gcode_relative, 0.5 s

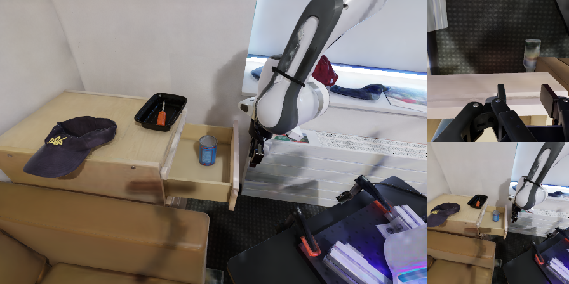R 442 65 -30, 0 3 -100, -85 52 1, 47. Camera 62 429 478, 66 -36 -66, -43 -90 6

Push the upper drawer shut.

G91 G1 X2.1 Y4.0 Z-20.9 A-0.1 B0.0 C-0.1 S46.5
